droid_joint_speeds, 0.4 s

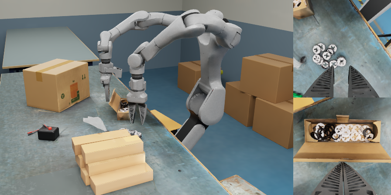R joints 20 -43 -129 -71 -4 45 57, 543 -281 86, 0 0 -100, 34 94 0, 0. L joints -34 28 139 -103 -34 16 -52, 481 128 100, 0 0 -100, -80 60 0, 45. Camera 993 1689 832, -32 -88 -34, -94 34 0

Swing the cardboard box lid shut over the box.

[0.20, -0.17, -0.05, -0.42, 0.06, -0.19, 0.13, 1.00, 0.00, 0.00, 0.00, 0.00, 0.00, 0.00, 0.00, 0.62]
